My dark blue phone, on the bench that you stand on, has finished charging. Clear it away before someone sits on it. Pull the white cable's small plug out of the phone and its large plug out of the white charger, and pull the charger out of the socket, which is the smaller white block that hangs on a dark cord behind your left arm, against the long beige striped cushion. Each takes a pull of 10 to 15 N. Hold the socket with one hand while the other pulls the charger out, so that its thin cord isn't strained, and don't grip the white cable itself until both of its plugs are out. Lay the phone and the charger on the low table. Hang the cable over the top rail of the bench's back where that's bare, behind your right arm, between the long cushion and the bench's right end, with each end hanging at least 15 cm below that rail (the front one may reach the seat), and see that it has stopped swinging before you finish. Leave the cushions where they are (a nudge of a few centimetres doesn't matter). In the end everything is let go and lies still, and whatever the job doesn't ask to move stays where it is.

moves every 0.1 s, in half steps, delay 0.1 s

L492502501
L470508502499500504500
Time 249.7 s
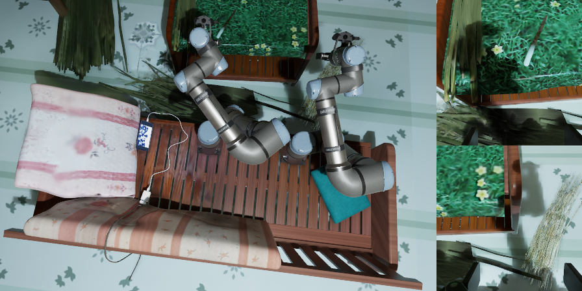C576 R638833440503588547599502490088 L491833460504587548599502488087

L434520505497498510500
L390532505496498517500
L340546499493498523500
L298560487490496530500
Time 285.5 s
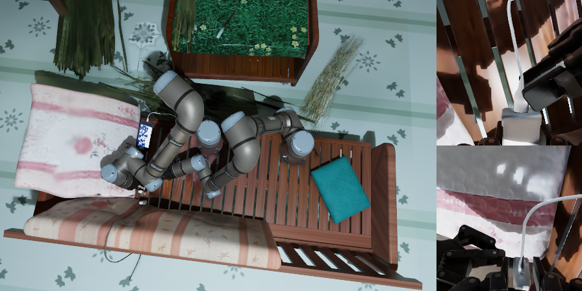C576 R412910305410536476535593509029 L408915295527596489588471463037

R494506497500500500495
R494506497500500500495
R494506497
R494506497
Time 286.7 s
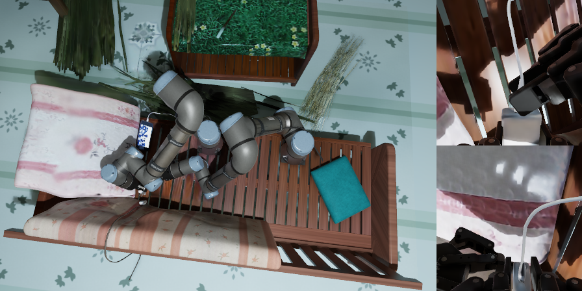C576 R409911304410536476535593509024 L408915295527596489588471463037

hold
R500502498500500500485
R500500498500500500493
R502500500500500500493
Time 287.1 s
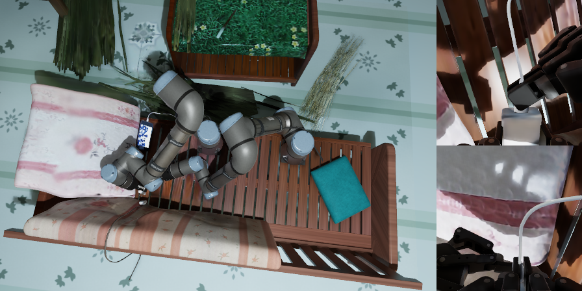C576 R409911304410536476534593509008 L408915295527596489588471463037

R502500500500500500493
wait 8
R500500500 L500500498
R500498502 L499500494
R503496508 L499502490
R504496512 L496504488
R504494516 L494504485
R503492520 L492504483
R503490520 L492502485
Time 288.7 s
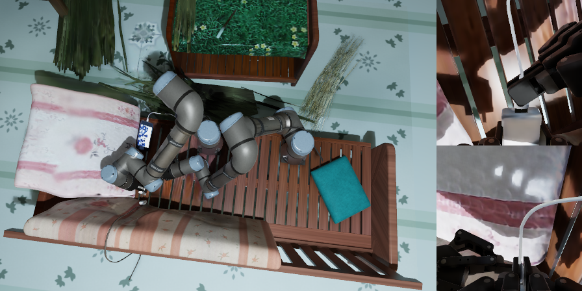C576 R410911305410536476535593509008 L408915294527596489588471463037

R504490516 L494502487
R512490517 L497490490
R520490515 L497478494
R522490513 L497476496
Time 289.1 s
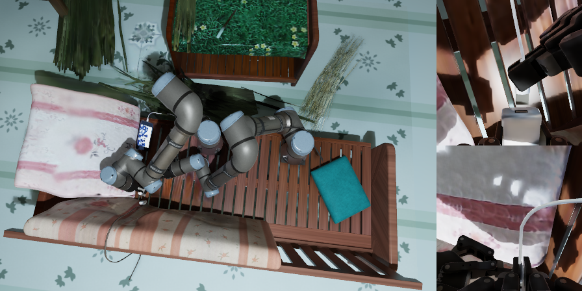C576 R411911307410536476535593509008 L408915293527596489588471463037

R524490513 L500470498
R526490511 L500468498
R526490511 L500468500
R526492511 L498468500
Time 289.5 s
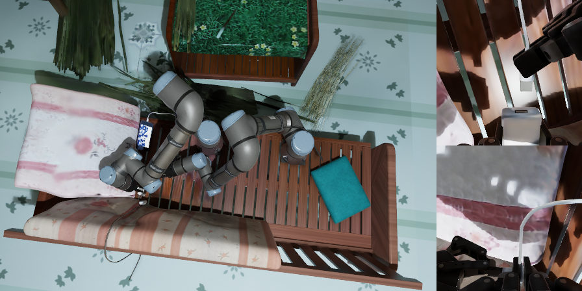C576 R414910308410536476535593509008 L408912293527596489588471463037

R521492509 L498472500
R517492508 L498474500
R515492506 L498476500
R513492506 L498478500
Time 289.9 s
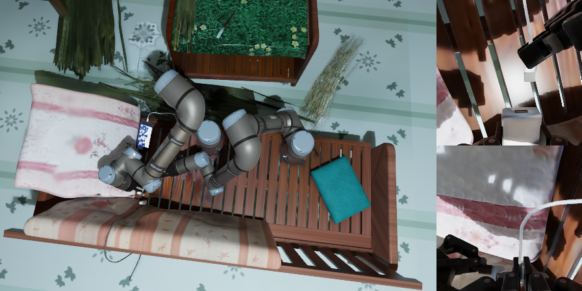C576 R417910309410536476535593509008 L408909293527596489588471463037

R511494507 L498480500
R511494505 L498480500
R509494505 L498482500
R509494505 L498482498
